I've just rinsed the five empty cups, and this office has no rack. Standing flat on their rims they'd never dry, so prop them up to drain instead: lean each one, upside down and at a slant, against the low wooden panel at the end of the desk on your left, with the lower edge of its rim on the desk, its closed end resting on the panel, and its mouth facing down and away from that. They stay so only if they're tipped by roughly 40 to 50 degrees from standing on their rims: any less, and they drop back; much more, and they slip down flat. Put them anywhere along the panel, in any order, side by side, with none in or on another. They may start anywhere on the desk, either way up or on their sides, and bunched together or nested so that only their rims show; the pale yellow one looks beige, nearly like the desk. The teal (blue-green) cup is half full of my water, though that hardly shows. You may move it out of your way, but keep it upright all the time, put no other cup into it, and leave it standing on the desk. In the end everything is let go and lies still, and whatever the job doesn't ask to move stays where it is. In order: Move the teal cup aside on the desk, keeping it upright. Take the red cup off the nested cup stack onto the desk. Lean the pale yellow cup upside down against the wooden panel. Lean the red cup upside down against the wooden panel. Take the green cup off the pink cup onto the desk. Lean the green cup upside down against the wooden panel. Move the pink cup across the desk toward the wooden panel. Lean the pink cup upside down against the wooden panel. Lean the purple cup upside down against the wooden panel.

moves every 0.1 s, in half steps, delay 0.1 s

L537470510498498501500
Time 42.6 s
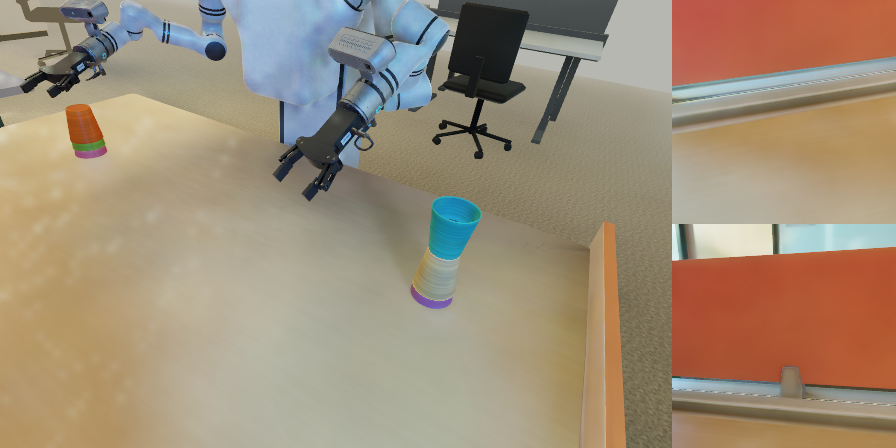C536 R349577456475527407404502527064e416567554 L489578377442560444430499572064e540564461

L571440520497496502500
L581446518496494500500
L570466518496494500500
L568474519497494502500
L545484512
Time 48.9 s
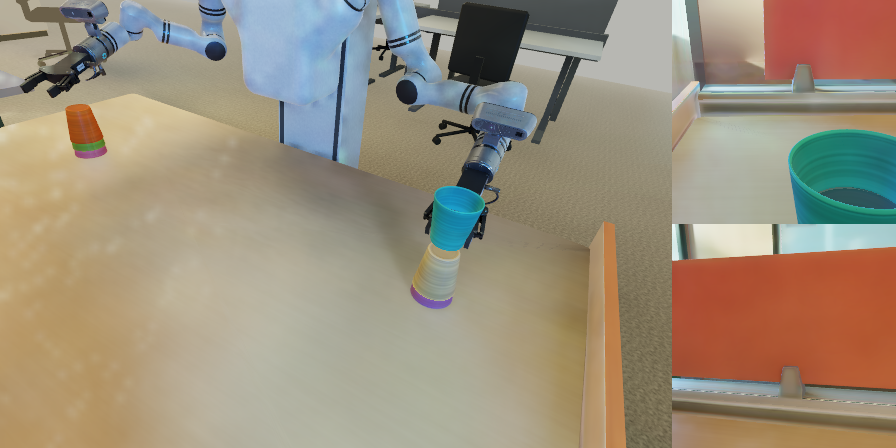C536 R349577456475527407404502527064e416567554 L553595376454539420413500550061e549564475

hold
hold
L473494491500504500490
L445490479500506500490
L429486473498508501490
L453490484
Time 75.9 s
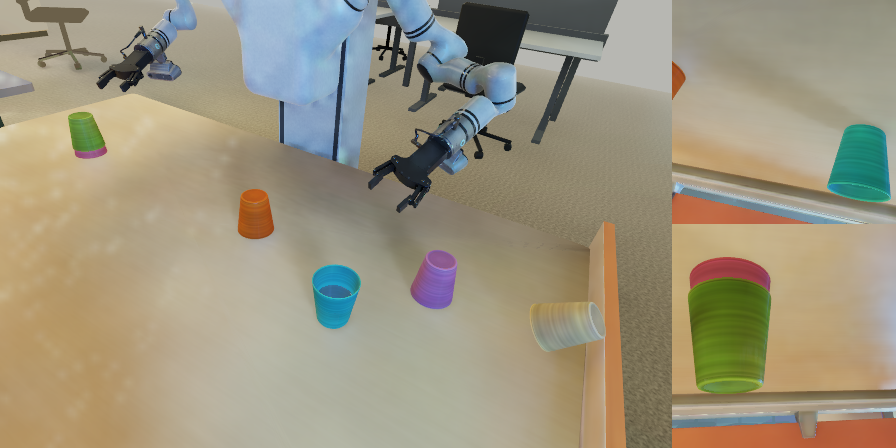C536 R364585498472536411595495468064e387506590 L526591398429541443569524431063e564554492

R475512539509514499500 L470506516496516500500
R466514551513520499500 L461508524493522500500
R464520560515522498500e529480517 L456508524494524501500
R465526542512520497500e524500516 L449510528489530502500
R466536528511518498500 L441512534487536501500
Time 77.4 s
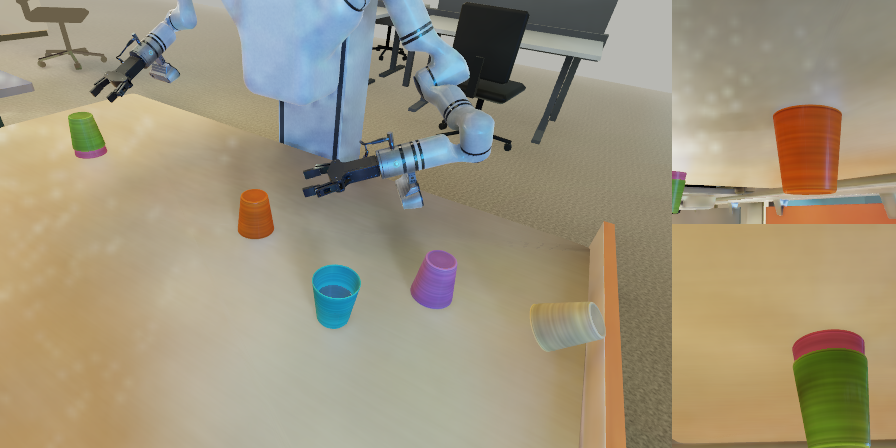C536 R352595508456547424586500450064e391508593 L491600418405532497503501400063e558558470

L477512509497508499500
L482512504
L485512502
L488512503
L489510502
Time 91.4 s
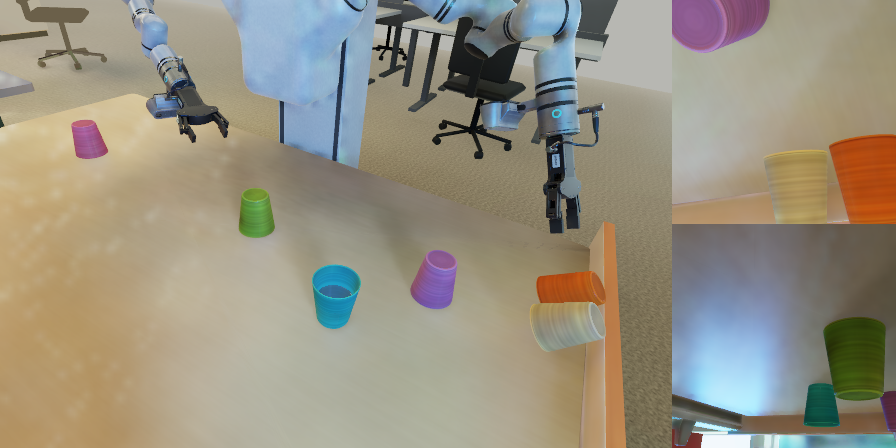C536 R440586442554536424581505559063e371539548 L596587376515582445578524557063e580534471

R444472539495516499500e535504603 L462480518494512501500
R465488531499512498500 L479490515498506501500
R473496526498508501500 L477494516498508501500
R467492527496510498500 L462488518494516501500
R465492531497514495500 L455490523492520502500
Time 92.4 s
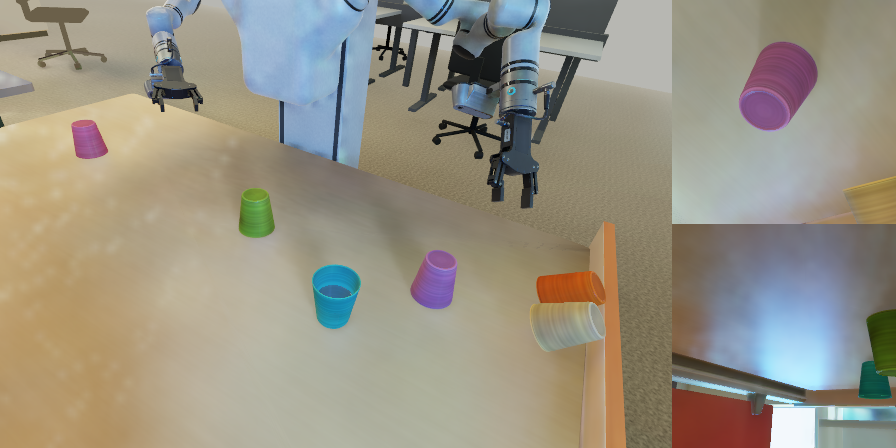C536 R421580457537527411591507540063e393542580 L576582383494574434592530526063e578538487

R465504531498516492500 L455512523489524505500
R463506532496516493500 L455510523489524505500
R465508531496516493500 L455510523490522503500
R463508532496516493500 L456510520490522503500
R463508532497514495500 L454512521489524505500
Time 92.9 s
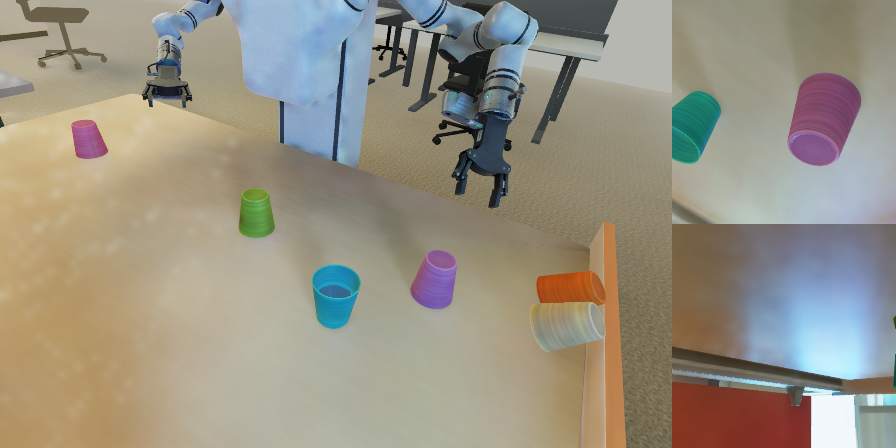C536 R411581465525521406596503526063e409543588 L562584389475566429594533497063e573544496

R463508532499516494500 L454512521489524505500
R465508531499516494500e551504506 L454512521491524505500
R465510531499516494500e547504504 L452512522491524505500
R465510531500514496500 L452510522490524503500
R463508532500514496500 L450510521490524503500
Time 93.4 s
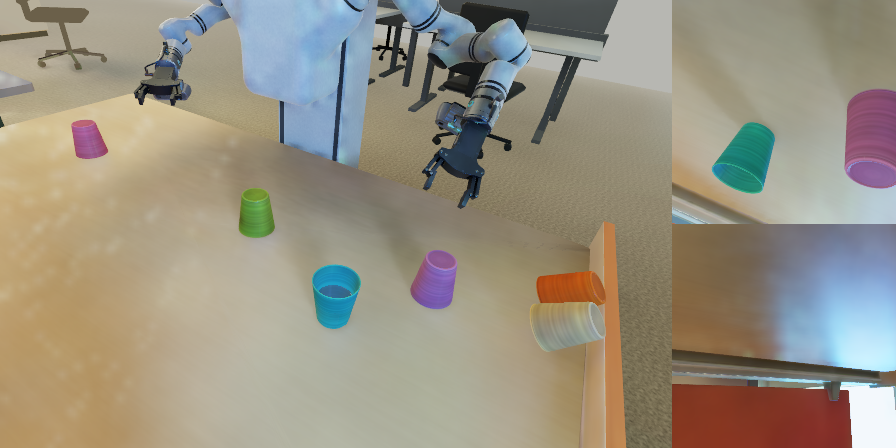C536 R402583473513519403599499513063e420543590 L550587394457559431590533472063e569548499

R461510533501516497500 L451510520490524503500
R463510532502516496500 L450510521490524506500
R463508532504516495500 L450510521490526506500
R463508532504514495500 L449510520490526503500
R464510534504514495500e526496500 L450508519490524503500
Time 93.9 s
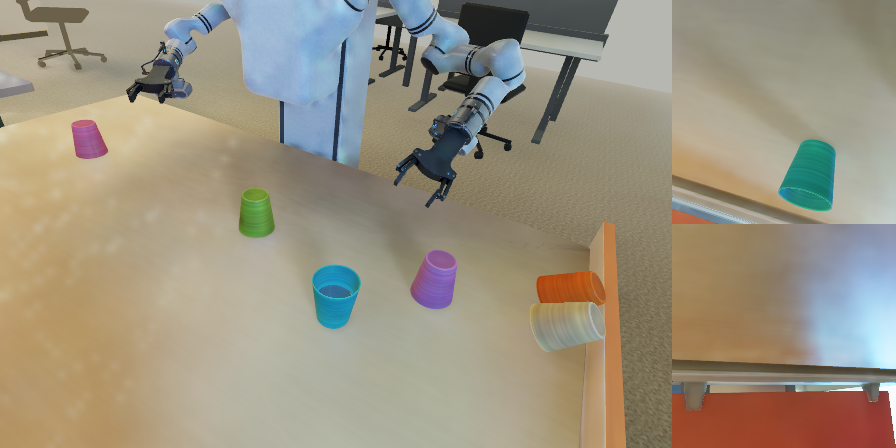C536 R392585481501521402600496500063e426541592 L538590399440551438580530448063e566551498

R464510534505516497500e529496501 L450510521490524503500
R466510532506516499500 L450510521490526503500
R463510532508516498500 L449508520490526503500
R461510533507516496500 L450508519490526503500
R463510535508514498500 L450508521490526503500
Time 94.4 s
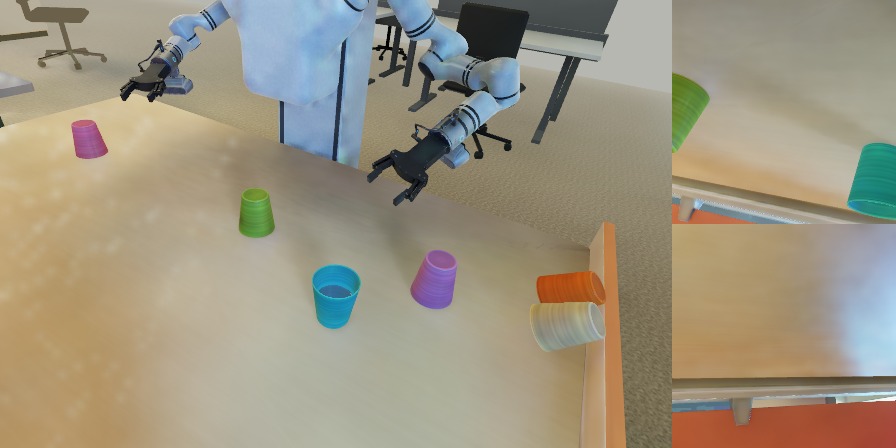C536 R383587488488526404599493486063e431539593 L526592404426544449564525428063e564554493

R463512535508516498500 L450508521490526503500
R461510533508516498500e520492502 L451508520490526503500
R461510533508516498500 L451508520489526502500
R461510533509518499500 L451508520489526502500
R464510534511518498500 L451510520489528502500e486514466
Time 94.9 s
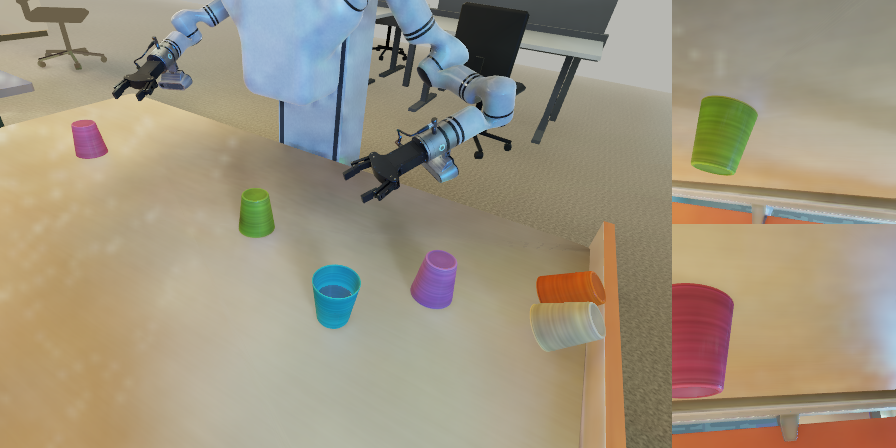C536 R373590496475533409596492471063e434536594 L513595410415539464545518412063e563556486

R463510535512518500500 L451510520489528502500e486514462
R464510536511518503500 L449508520490528503500
R464510536510518501500 L450510521490528503500
R463510535512520500500 L451510520489528502500
R463510535512520500500 L452510522489528502500
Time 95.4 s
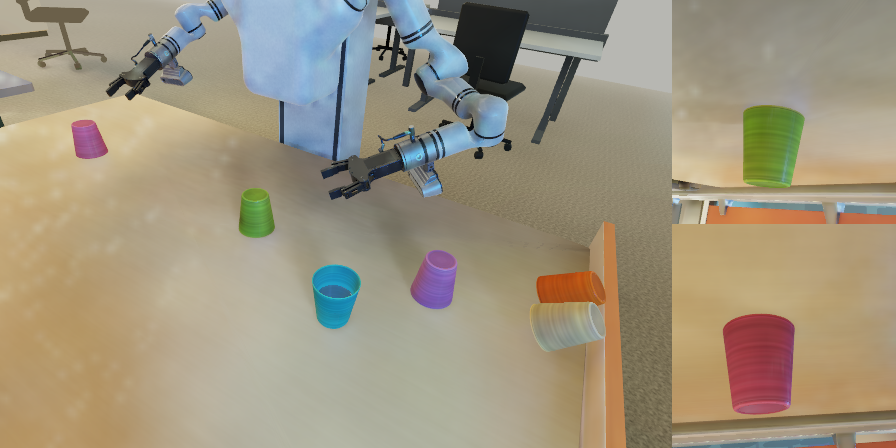C536 R364592504460541418589496455063e437533595 L501597415408534483521509403063e560558477

R467516530510518501500e509498499 L454510521489526502500
R466518525510516501500e503504498 L455512518491524501500
R480510512505510501500 L471508510496514500500
R483510503504506502500 L476508507497508499500
R483514499503506501500 L476514507497508499500
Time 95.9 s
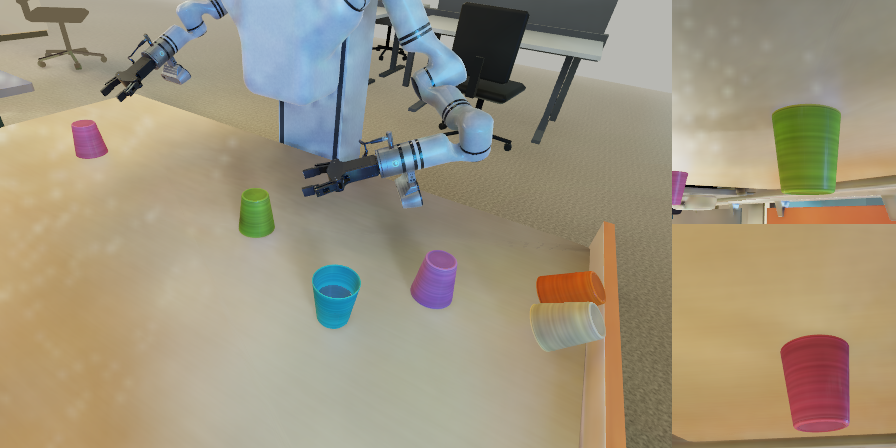C536 R357596509451546426583499445063e437533595 L492600419406533496504502400063e557559470

R483514499 L474512507497510502500
R488512500503502501500 L482508504498506501500
R491510496 L486508504
R496508493 L488510503
R496508493 L488510503
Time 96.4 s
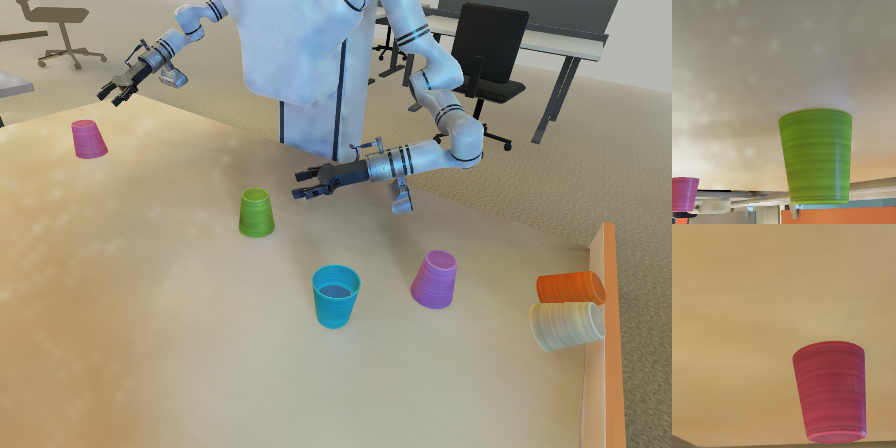C536 R354598508449547428582500443063e435535594 L487602419405532500500500400063e555560468

R495508496 L489510502
R495508496 L489510502
R494510494 L488510503
R495508496 L490508503
L496504500
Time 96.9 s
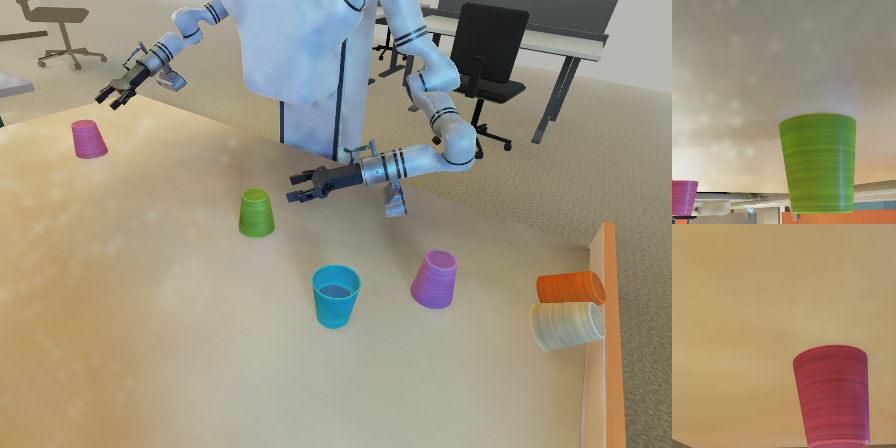C536 R353600507449547428582500443063e433536594 L485604420405532500500500400063e554561468

hold
hold
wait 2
R488518480 L474516504
R473534460 L448528506
R477530458 L447524509
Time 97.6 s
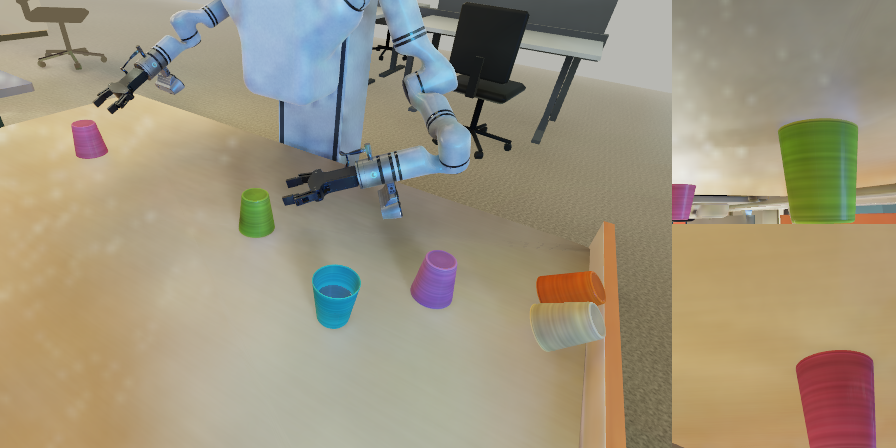C536 R351604503449547428582500443063e429540592 L480607420406533500500501400063e551562468

R475526459 L449520505
R471530457 L445522503
R471526457 L443518502
R475522459 L449514501
R483514473 L466510502
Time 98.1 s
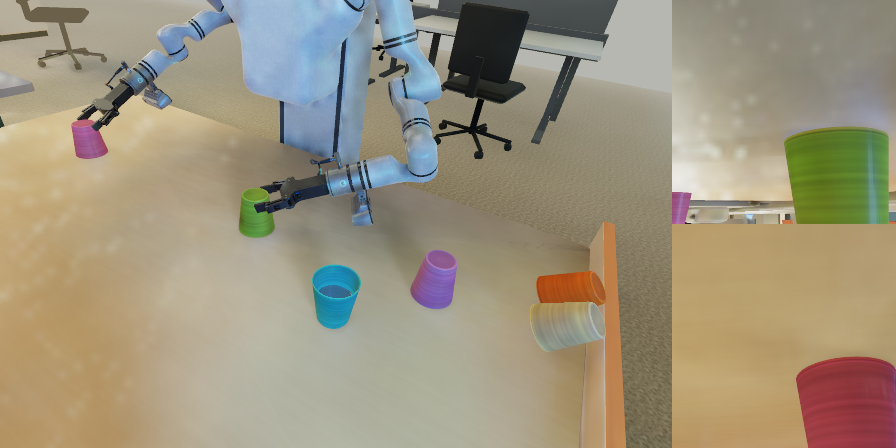C536 R344611494449547428582501443063e419547587 L467612420405533500500500400063e545565469

R490508483 L480506503
R496504493499500498488 L491504501500500500487
R499500498499500498488 L496500500500500500487
R500500500500500500492 L498500501500500500491e509498499
R500500500500500500493 L499500503500500500492
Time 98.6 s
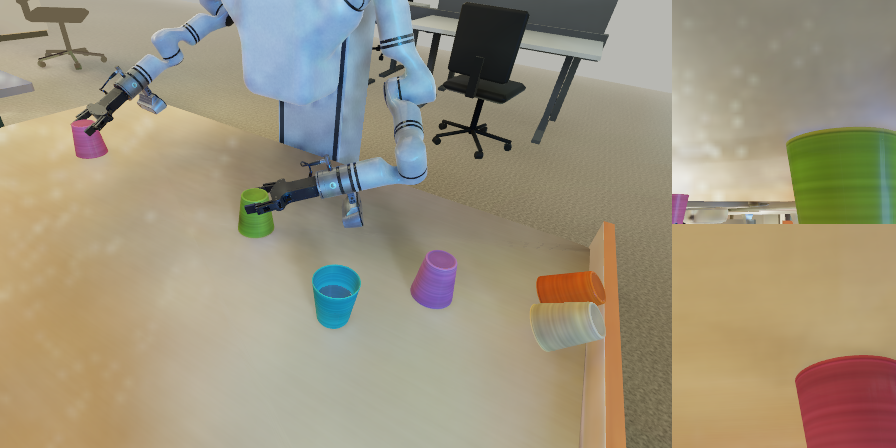C536 R342612491449547428582500443059e416548585 L464613421405532501499500400059e543566469

R501500502500500500493 L504500500500500500492
R501500502500500500493
R507472496 L519486500
R512442493 L535472500
R520418490 L557454498
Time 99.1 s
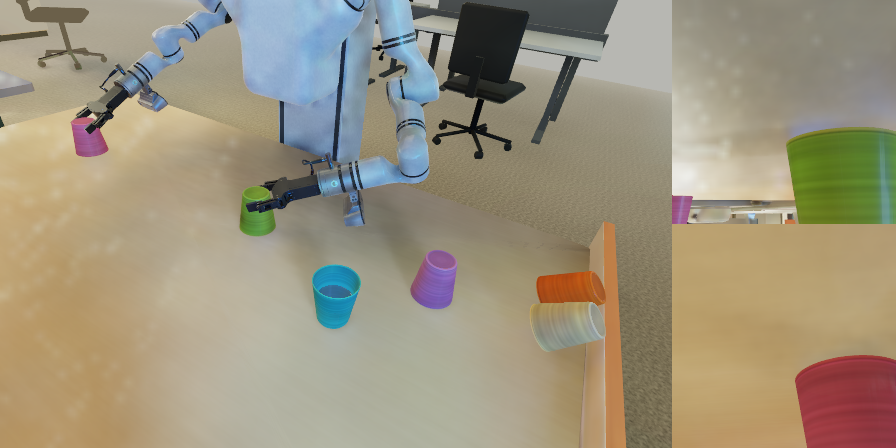C536 R345606489450546427582499443059e413544587 L467610421405533501499500400059e546565469

R525408492 L570444499
R517444497e439430516 L554452500
R502486503e470468504 L527466502
R497498502 L513472502
L512476500
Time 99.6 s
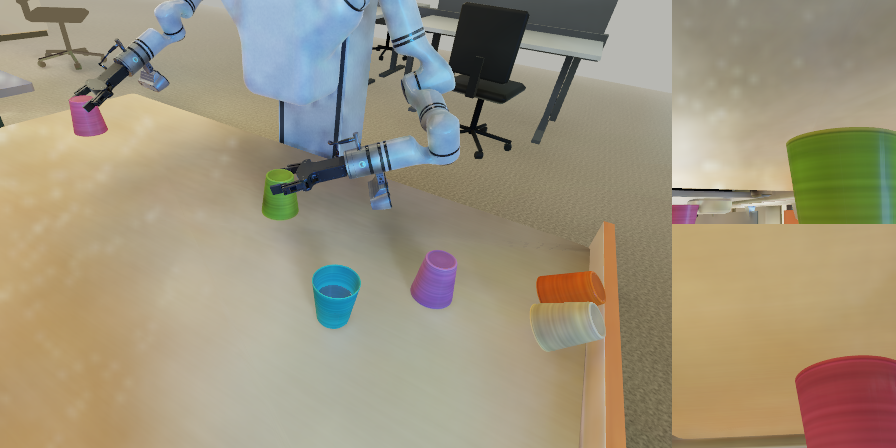C536 R348595488449547428582500443059e402531593 L478600421406533501499500400059e553562471

L509480499
L505484501
L505486501
L505486501
L505484501
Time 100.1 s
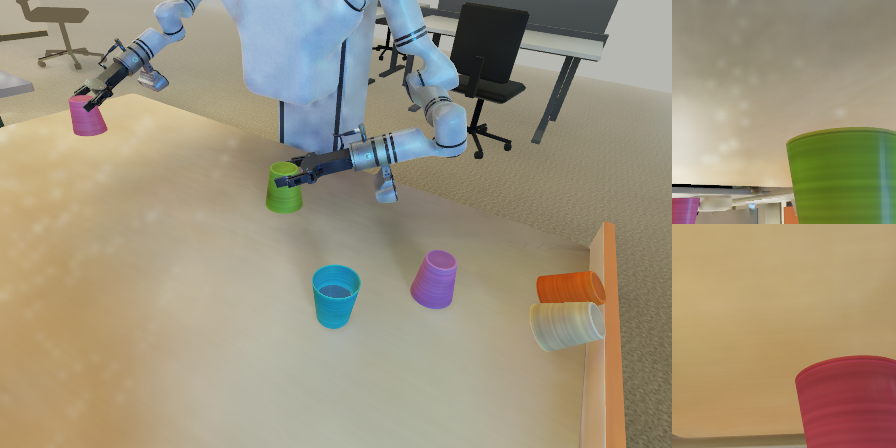C536 R348595488449547428582500443059e402530593 L480596421406533500500500400059e555561472

L505486501
L503492501
L501496502
L500496500
hold
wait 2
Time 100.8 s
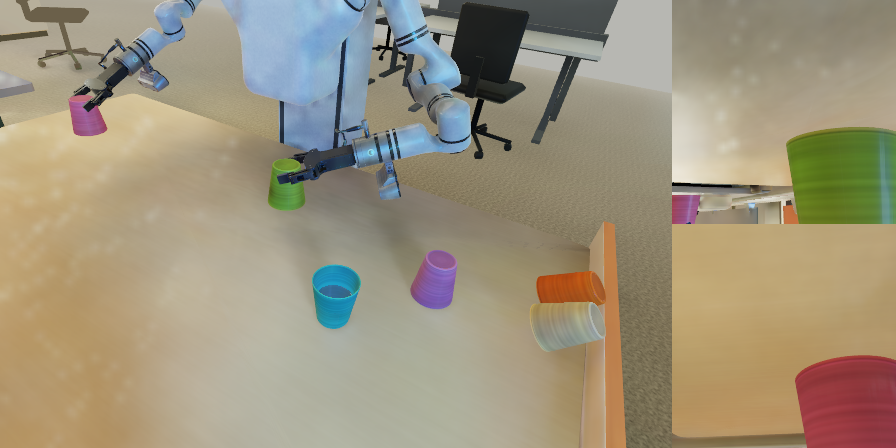C536 R348595488449547428582500443059e402530593 L481595420405533500500500400059e556561472

hold
hold
hold
R512500493500496500490 L524482497504492500490
R524502485500492500490 L549466491506486499490
R530502480500490500490 L561460489505484497490
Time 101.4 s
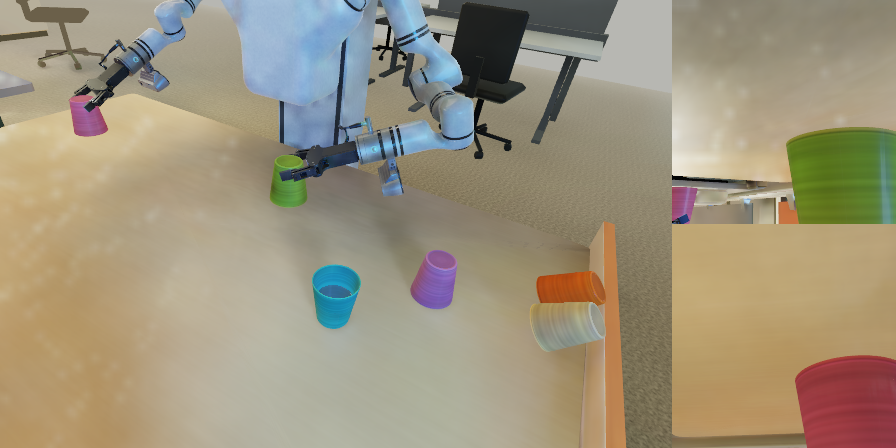C536 R349595487450547427583500444059e402530593 L483592420405532498503502400059e557560473

R519500486499494498490 L538476493503490498490
R518498487499494498490 L538476493502490499490
R523500484500492500490 L549466491504486500490
R531500479500490500490 L561460489505484497490
R520500488500494500490 L538476493503490498490
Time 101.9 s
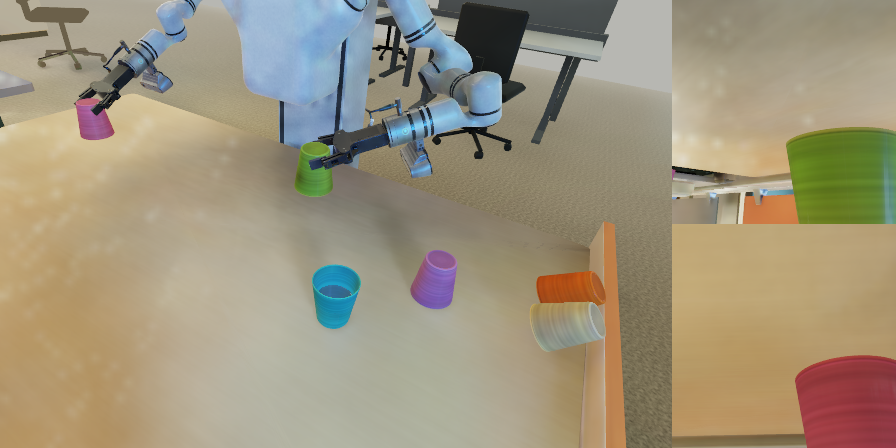C536 R356595483457547423587500451059e400531592 L497582417407534487517508402059e563556479

R523500484500492500490 L534484494503490498490
R535500476500486500490 L541480494506486499490
R545500470499484498490 L550478490506484499490
R545502470500484500490 L549478491506484499490
R545500470500484500490 L549484491506482499490
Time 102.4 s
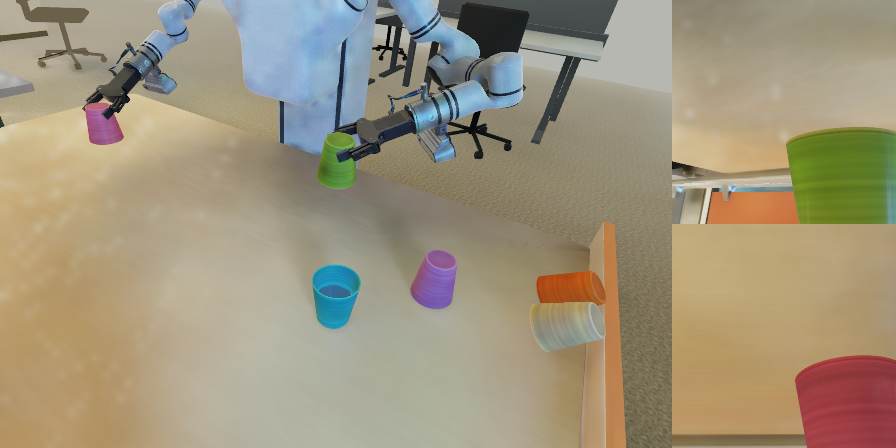C536 R365595477466547419592500461059e398531590 L508577415409536477529513405059e568552484

R542498470500486500490 L550492490507480496490e503494524
R542500470499486498490 L552498489510478497490e500496526
R542500470499486498490 L550500490508476498490
R543500471500484500490 L550508490510474497490
R543498471500484500490 L550512490511474498490
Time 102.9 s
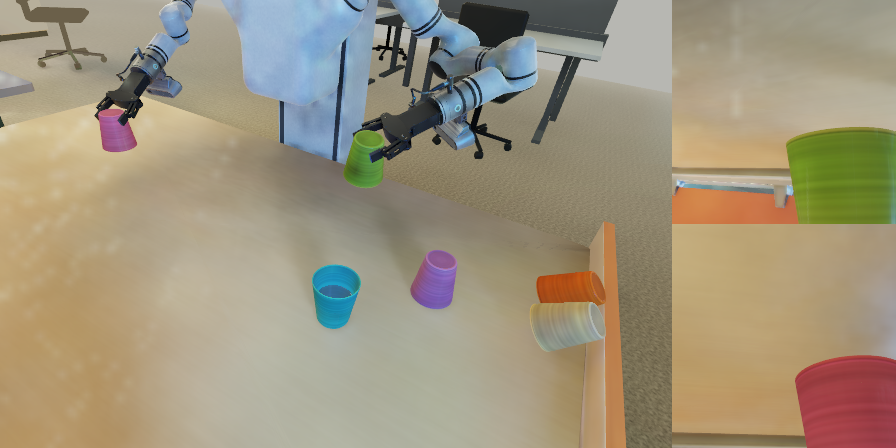C536 R377596469477547415597500474059e392533586 L521576412416540463548520414059e569550490

R543500471500486500490 L552514489511474498490
R542500470499486498490 L552514489511472498490
R542498470497486499490 L552516489511472495490
R542500470498486501490 L551516492511472495490
R545502470500486500490e461502463 L553514491510472497490
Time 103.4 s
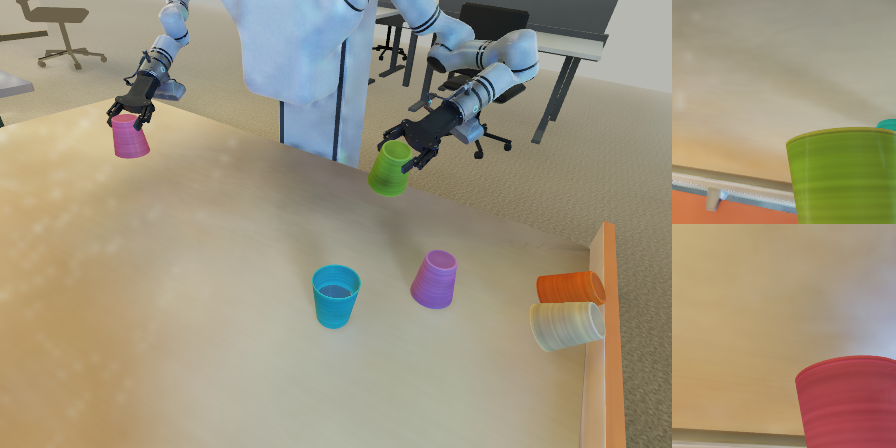C536 R388596462489547412599500487059e386534580 L534579409428547448567527431059e568548497

R542500470500486500490e458500458 L553514491510472497490
R542496470498484501490 L552514489510474497490
R542498470500484500490 L550514490511474498490
R543502471500484500490 L551514492511472498490
R542500470499486498490 L553514491511474495490
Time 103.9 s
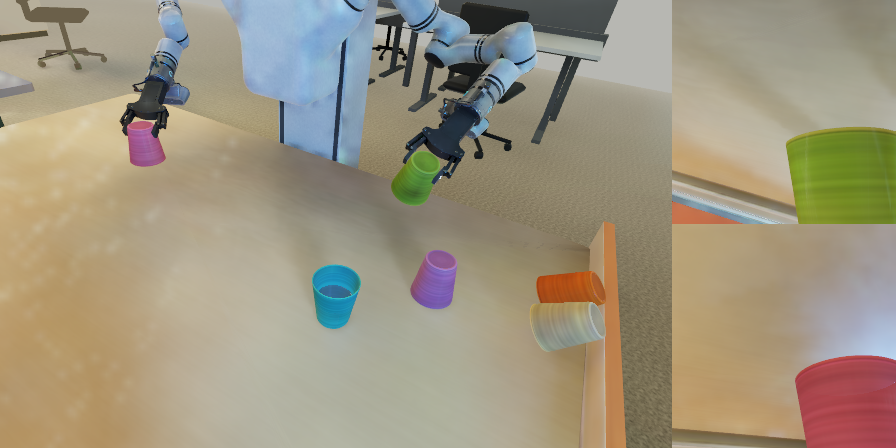C536 R400596455501547412600500501059e378535570 L547583407443553437582532453059e567547502

R545500470499486498490 L553514491511474495490e493504507
R547498469499486498490 L552514489509474495490e491506505
R543500471500486500490 L549516491510474497490
R545500470500484500490 L551514492510474497490
R545500470499484498490 L551514492511474495490
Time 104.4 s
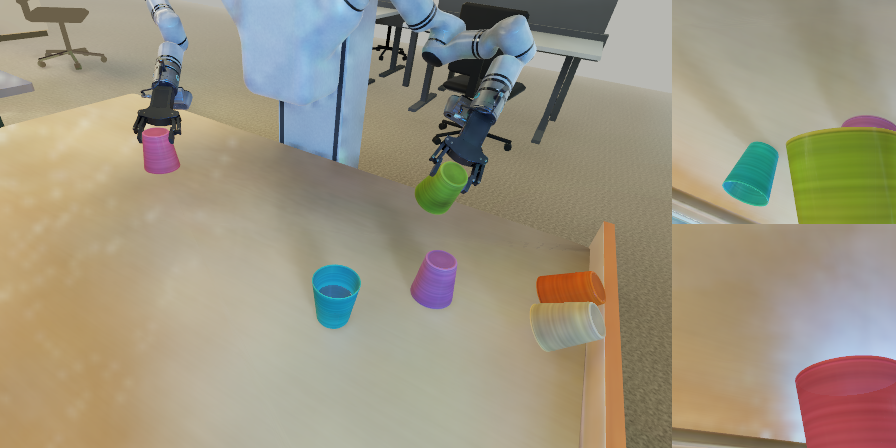C536 R411596448512547413599500514059e373537559 L560586404461561431592533477059e567547505

R548498471499484498490 L551514492511474495490
R550500474500484500490e483500445 L551512492510476497490
R549498473500484500490 L553514491510476497490
R545498470500484500490 L552514489511476495490
R548498471499484498490 L550512490510476494490
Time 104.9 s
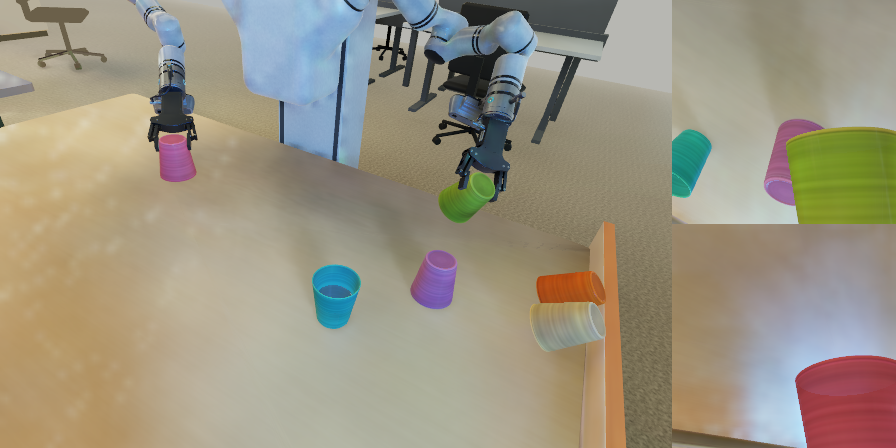C536 R421596441524547415596500527059e369537548 L572590402477568431594533501059e568546505

R549500473499484498490 L549510489510476494490
R550500474499484498490 L550512490511476495490
R552500473499484498490 L549510489509476495490
R553500475501484497490 L549510489509476495490
R553500475502484499490 L549512489511476495490
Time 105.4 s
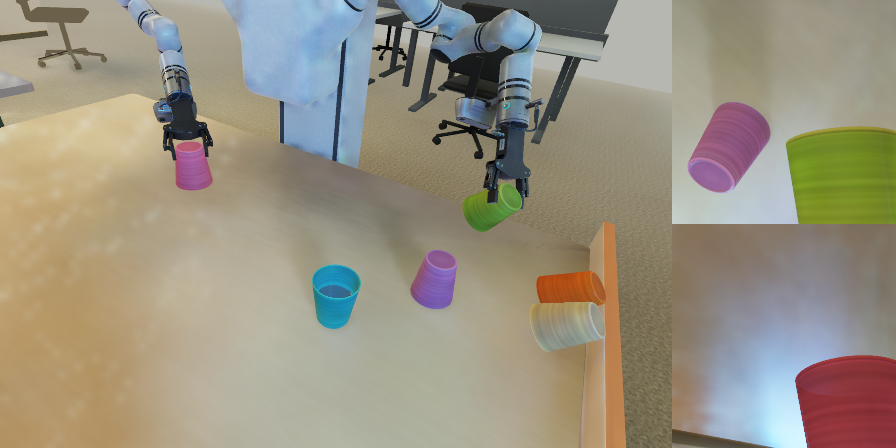C536 R434597434536547419591500541059e369537534 L587594400497576435591529530059e571544500

R551498476500484500490 L549512489511476495490
R553498475499484498490 L549512489511476495490
R552500478499484498490 L549512489511476495490
R552500478501484497490 L549510489511476495490
R552500478501484497490 L549510489511474495490
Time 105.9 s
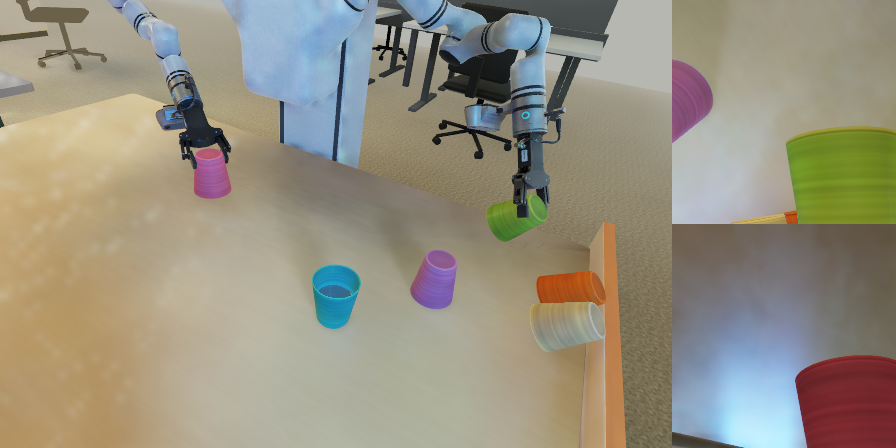C536 R446597428547547425585500553059e371536521 L600597398513582445581523554059e574543491

R554498477500486500490 L549510489511474495490
R556500480500486500490 L548510487511476495490
R555498478501484497490 L548510487511476495490
R553500479501486497490 L548510487510476497490
R551508480499486498490 L543514483508482498490
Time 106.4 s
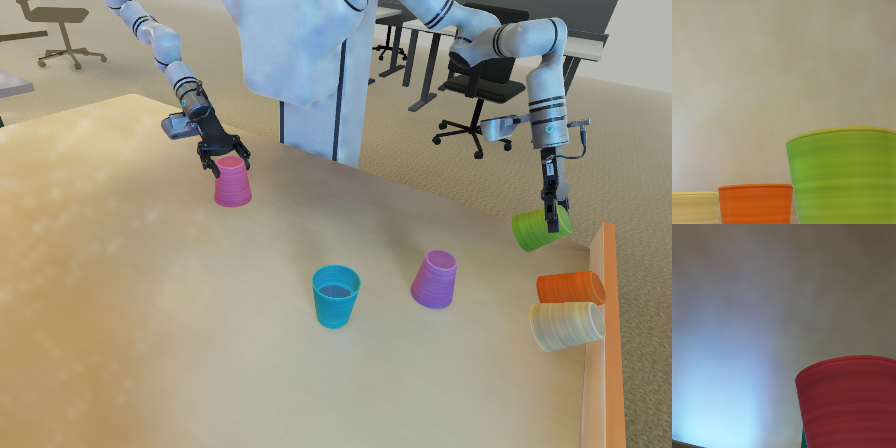C536 R458597422556547431577500563059e376536509 L613601396527587459565515574059e577541479

R551518483501486497490 L538520477508486498490
R544524485502488499490 L532524471503490498490
R541524487500490500490 L528524469502494499490
R528516492499494498490 L517514482
R514520501 L512510481
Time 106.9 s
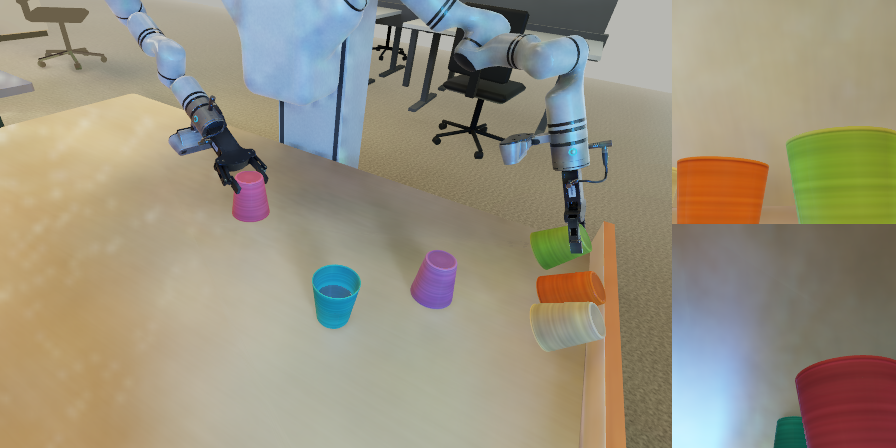C536 R467602418562546437571500570059e383540504 L621607391531589466558511581059e576540468

R505528501 L514516480
R504530502 L512518481
R507518503 L508510483
R505516504 L506508487
R503514501 L506506487
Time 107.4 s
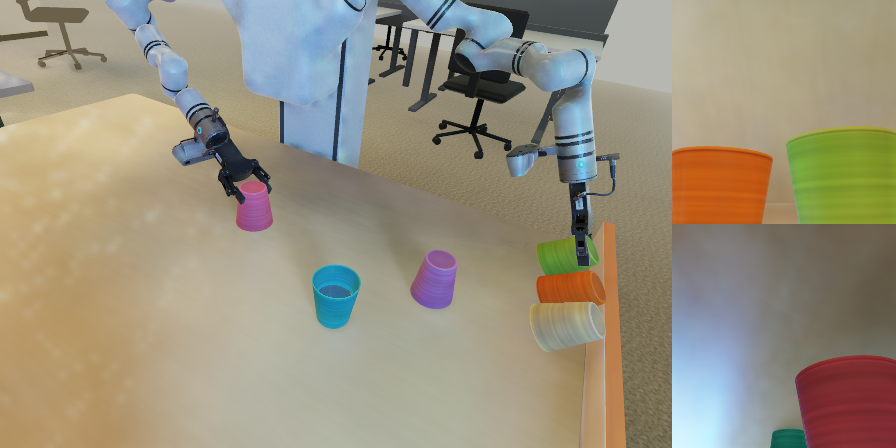C536 R468608418562546437571500570059e386545506 L624611388531589465558511580059e575540464

R503514501 L505506490
R504510502 L505504490
R504512502 L504506491
R503512501 L504506491
R503510501 L503504493
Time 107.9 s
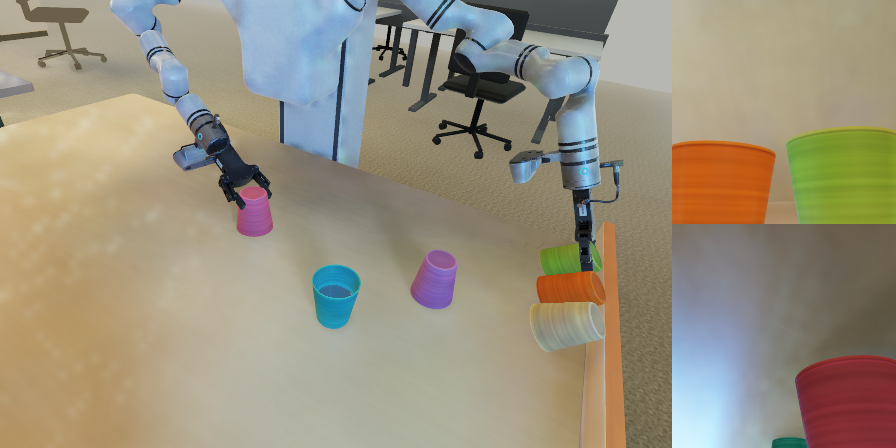C536 R468611418562546437571500570059e388548507 L625613386531589466558511580059e575539461

R504504502 L501500495
hold
hold
hold
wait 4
R500500500500500500514 L500500500500500500514
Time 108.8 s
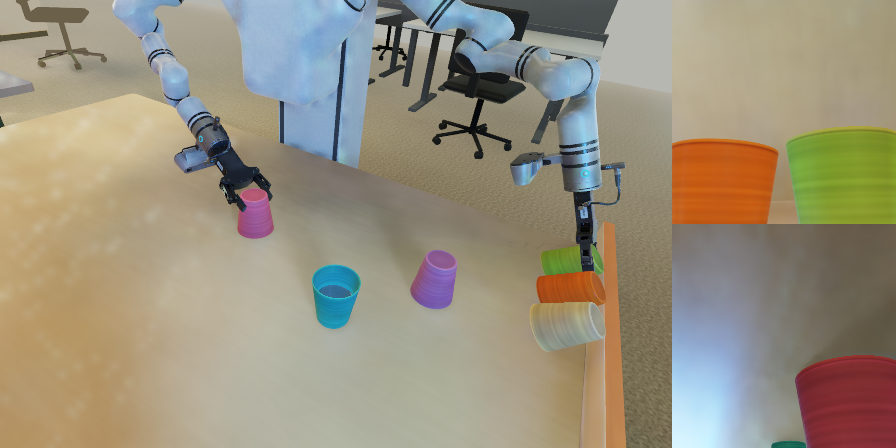C536 R468612418562546437571500570059e389549507 L625613385531588465559511580059e574539460

R500500500500500500507 L500500500500500500505
R500500500500500500505
hold
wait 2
R491490508 L503490501
R483480518 L504480500
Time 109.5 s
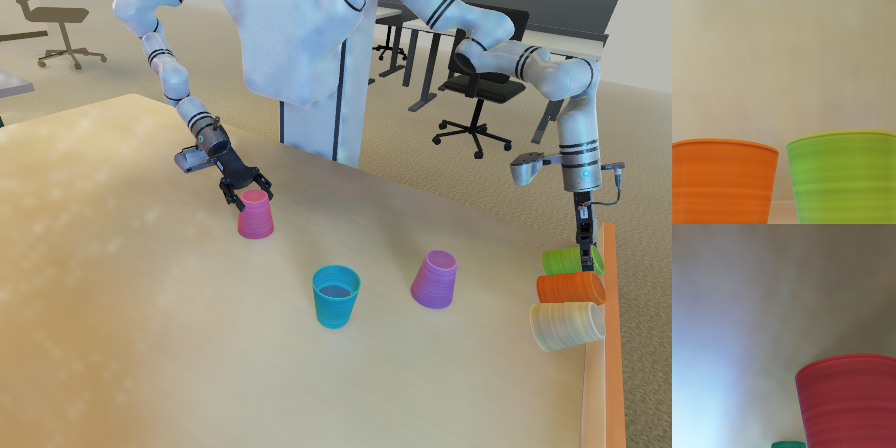C536 R469611419563546437571499571064e386546509 L625612385531588466559510580063e575538461

R453458534 L504456502
R431436549 L501438509
R407432543503510505500 L474428516496508500500
R396438533506514506500 L443426521493518500500
R396436529504516507500 L423434531492522502500
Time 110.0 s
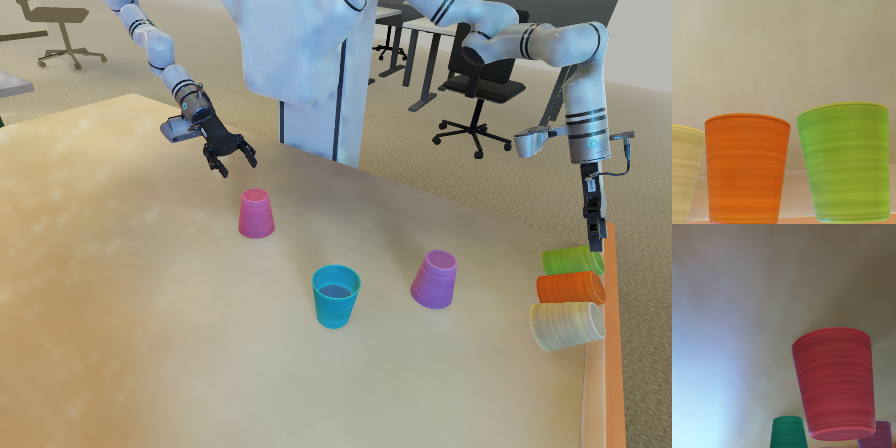C536 R454596430561547436573498568064e372533516 L619596386529587460565513575063e578536467

R396436529504516507500 L415440533491524505500
R408452526503514505500 L423454528491522505500
R421464520503514505500 L436470522492520502500
R433472524505514504500 L440474520494520501500
R450480514502510503500 L460482515497512502500
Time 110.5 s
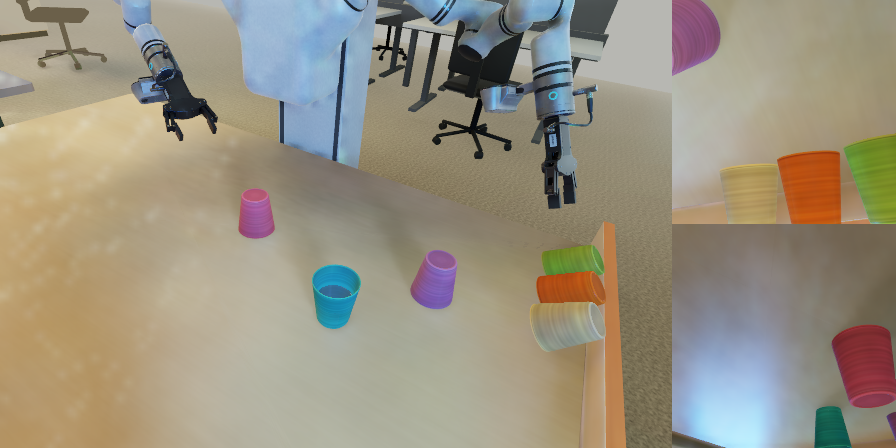C536 R434583437552551431581498559064e362515528 L600584391517584448579520558063e579537481

R445498513502512503500 L466490514495514503500
R436508522507516503500 L457492514492520502500
R426512529508520505500 L449494517490520503500
R448506518504514502500 L465498512493512504500
R447510516504516502500 L471504510495512503500
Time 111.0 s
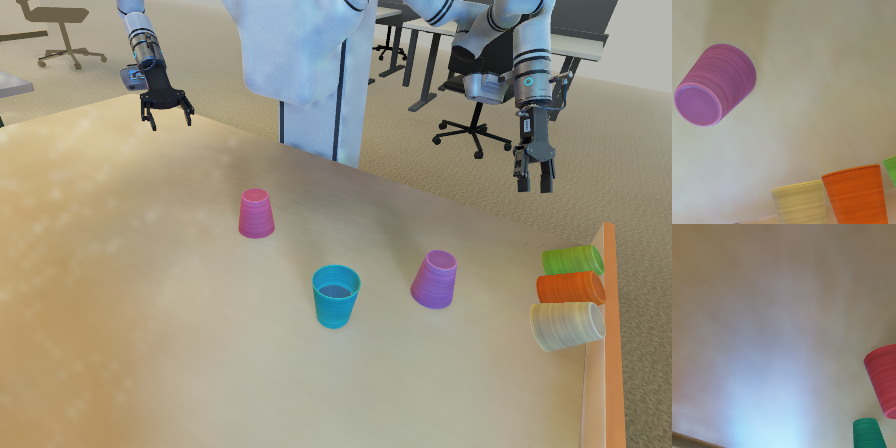C536 R420583441541555427587498548064e361509538 L589581394507581441586525545063e577540488

R438514521505518504500 L464504510492520502500
R427516526508520505500 L458508512491522505500
R448510518505514504500e501480521 L473506509493512504500
R448510518505516504500 L464506510490516503500
R437514524504516507500 L447508513488528503500
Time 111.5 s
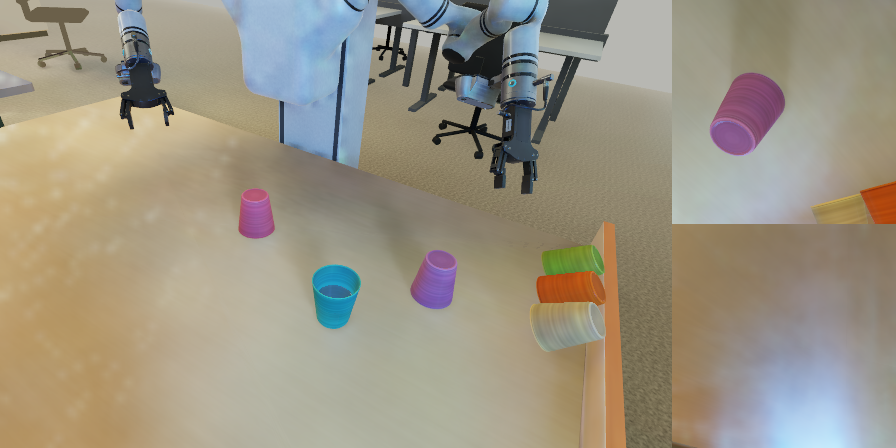C536 R407586446530559425593498536064e361507545 L580582395495576435593528526063e574543494

R448512518505514504500 L461510512491518505500
R465508512504510502500 L460508511491520505500
R470506509501508502500 L445510513489530505500
R475506508503508501500 L436514518486532508500
R479506508503506501500e501490502 L434514519486534508500
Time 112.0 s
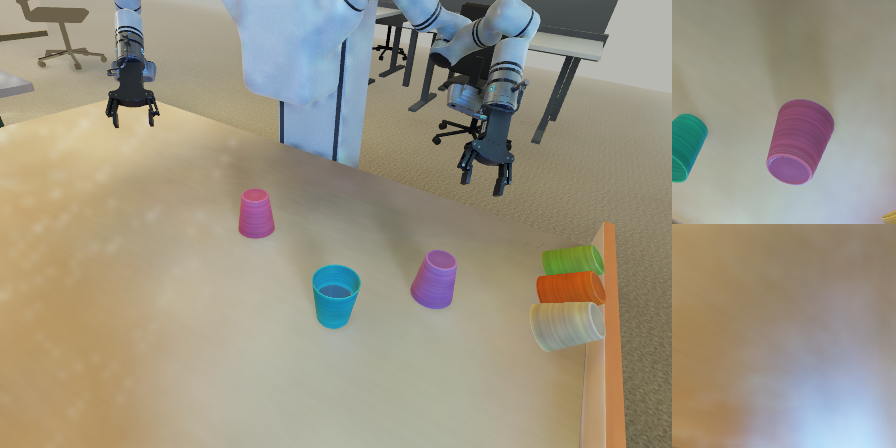C536 R398589450522561424596499527064e362505549 L566585398475568431595531496063e569547499

R488500503 L433514517486534508500
R493498500 L433514517485534507500
R495500499 L430512517486534508500
R496500500 L429512515488534507500
R496500500 L429510515487534506500
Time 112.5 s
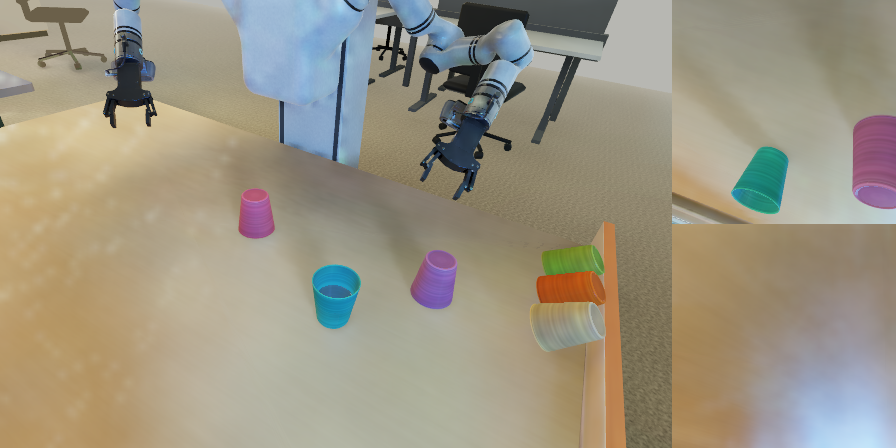C536 R397589450521562424597499526064e362504550 L550588403450558436587532462063e565551499

L429510515485536507500
L430512517486536508500
L430510517488534507500
L429510515487536506500
L429510515485536507500
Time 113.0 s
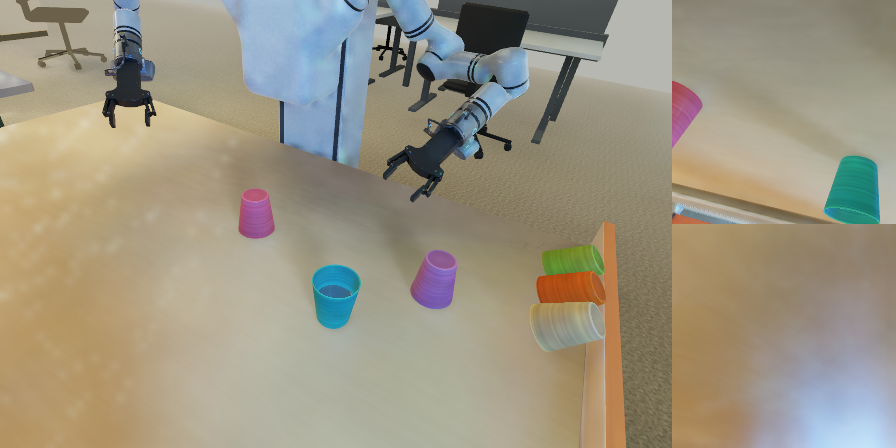C536 R396589450521562424597499526064e362504550 L532592407429548449568528432063e563554493

L430508517487536506500
L430508517487536506500
L432508516484536505500
L434508515486536504500
L434508515487536506500
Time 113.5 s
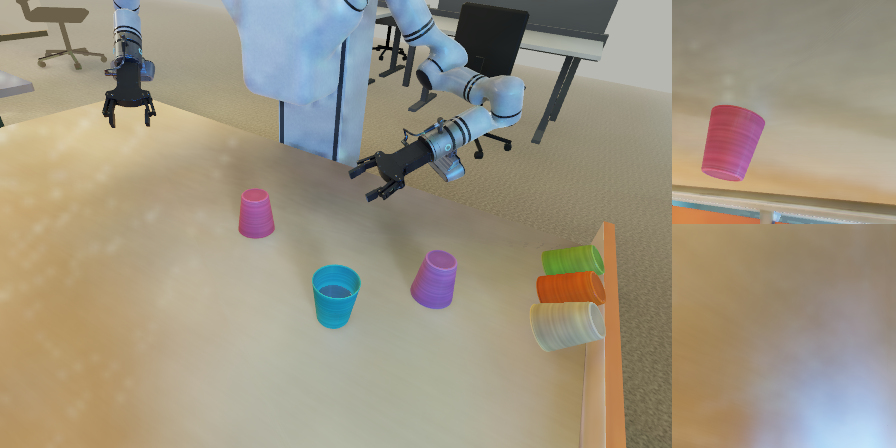C536 R396589450521562424597499526064e362504550 L515595411414540469541519411063e562557483

L435510516486538504500
L435510516486538504500
L437510515486536504500
L437510515486536504500
L439508516488536503500
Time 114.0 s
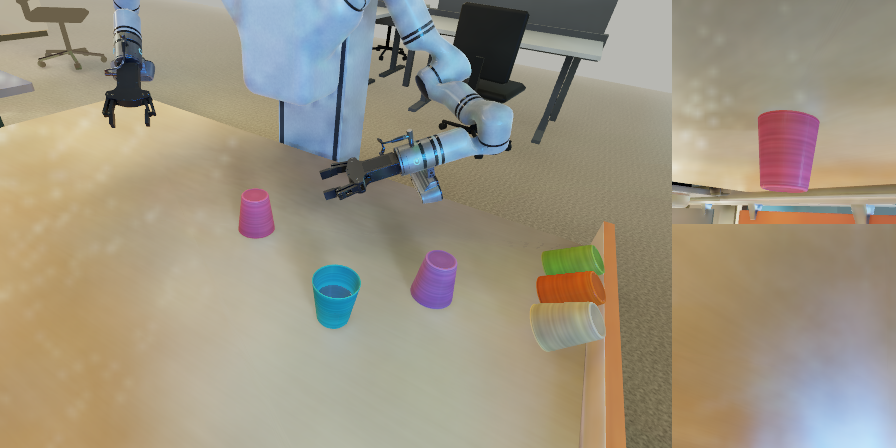C536 R396589450521562424597499526064e362504550 L498598416406534495508506401063e559558469

L461504510492522502500
L471506506497514502500
L472514508497512502500
L468512505496510500500
L475510506498508501500
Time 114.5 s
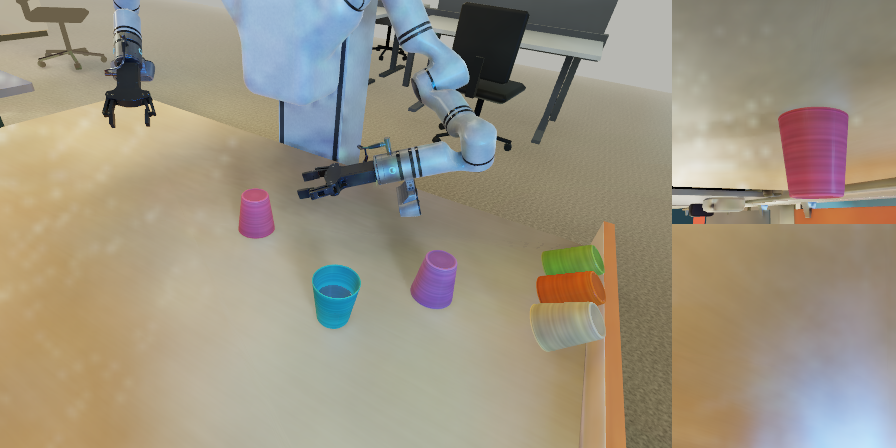C536 R396589450521562424597499526064e362504550 L490601417406533507493501400063e555557460

L480510505
L485510502
L488510503
L488508503
L488508503
